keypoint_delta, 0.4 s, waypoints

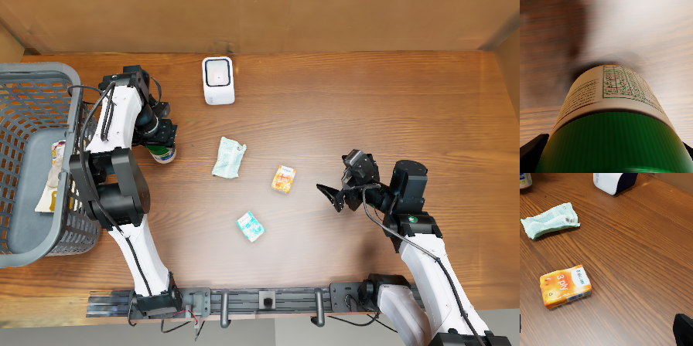R 193 746 256, -64 48 60, 68 0 73, 96. L -261 827 363, 2 100 -10, 100 -2 -5, 67. Camera 896, 2 95 32, 100 -2 0

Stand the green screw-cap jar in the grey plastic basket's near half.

R500500500497500497503500503 L511322442465505580477481580
